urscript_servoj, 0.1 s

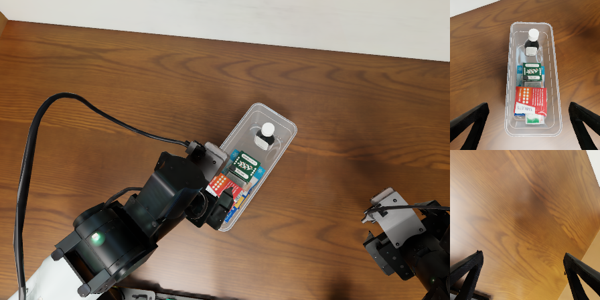R joints -14 55 57 -61 -1 -59, 232 -303 214, 49 -11 -86, 59 -69 43, 87. L joints -39 69 60 -41 -4 -8, 271 50 224, 56 -34 -76, -50 -87 2, 89. Camera 156 -1 761, 31 5 -95, 12 -99 -1
servoj([-0.2369, 0.9558, 0.9967, -1.0686, -0.0171, -1.0360]) # right
rq_move(5) # right
servoj([-0.6853, 1.2034, 1.0520, -0.7164, -0.0641, -0.1446]) # left
rq_move(1) # left

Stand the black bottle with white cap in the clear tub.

rq_move(3) # right
servoj([-0.6869, 1.2076, 1.0501, -0.7232, -0.0740, -0.1475]) # left
rq_move(0) # left
